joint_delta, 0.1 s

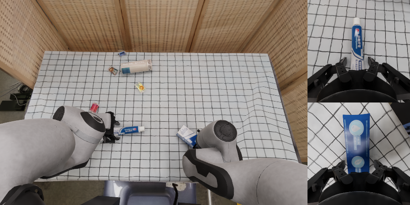R joints -6 8 10 -159 -6 167 91, 377 -217 27, 0 0 -100, -80 59 0, 85. L joints -13 15 8 -148 -68 152 95, 415 183 19, 6 -42 -91, -99 -16 1, 64. Camera 255 -5 857, 36 2 -93, 8 -100 1

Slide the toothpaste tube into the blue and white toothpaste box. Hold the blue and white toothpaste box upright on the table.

R500503494502495501500496 L500500500500500500501496
